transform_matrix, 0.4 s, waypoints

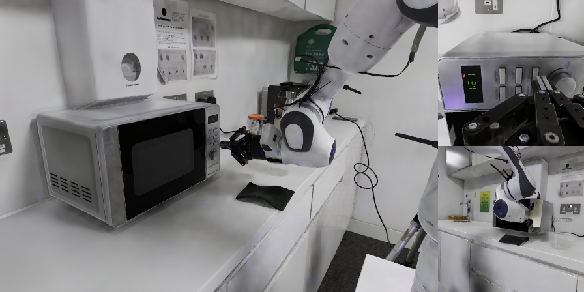R 606 -171 128, 100 1 -9, -9 0 -100, 0. Camera 96 588 395, 55 -79 -29, -82 -57 0
matrix: 0.015 -0.085 0.996 0.606 -1.000 0.002 0.015 -0.171 -0.003 -0.996 -0.085 0.128; gripper: 0.000

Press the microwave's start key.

matrix: 0.006 -0.086 0.996 0.631 -1.000 0.006 0.006 -0.174 -0.006 -0.996 -0.086 0.125
